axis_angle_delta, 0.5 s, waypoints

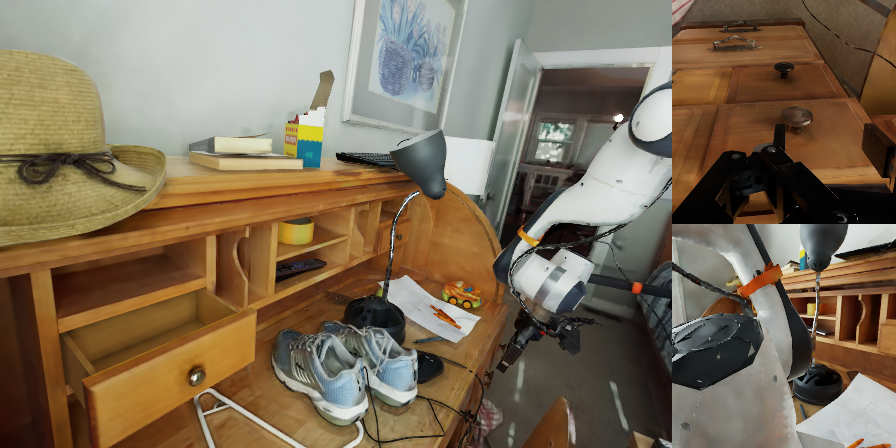R 331 -441 123, 24 5 -97, 9 99 7, 60. Camera 354 465 669, 50 -82 -27, -83 -54 11

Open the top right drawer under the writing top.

position: 1.8 -1.3 -6.3; rotation: -0.64 -0.62 0.46 1.7; gripper: 6.0
